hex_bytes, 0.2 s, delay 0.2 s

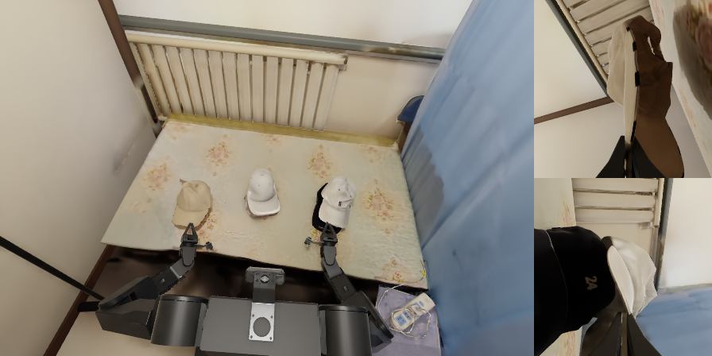R 306 1101 597, 10 -20 98, -5 -98 -19, 4. L -325 1111 588, -4 -12 99, -37 92 10, 4. Camera 1204, 2 79 62, 100 -2 0

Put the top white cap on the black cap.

8157897EC81880B80EFFF800800800800800800FFF
